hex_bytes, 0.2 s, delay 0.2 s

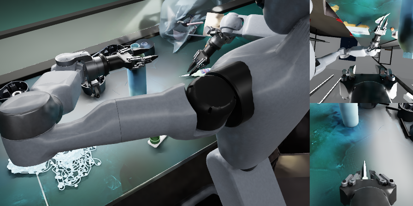R 174 821 1028, -58 80 -15, -26 -1 96, 26. L -14 535 777, 86 9 51, -51 13 85, 62. Camera 849, 0 71 70, 100 0 0

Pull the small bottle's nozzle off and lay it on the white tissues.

7FF803831800800800B6580080080080080080050B
